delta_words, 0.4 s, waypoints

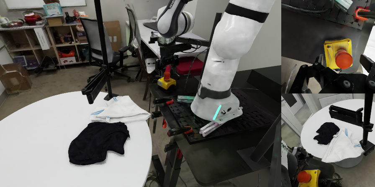R 152 432 756, 11 98 -19, -88 0 -48, 83. Camera 659, 0 59 80, 100 0 0

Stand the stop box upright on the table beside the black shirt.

R right 0 tipaway 0
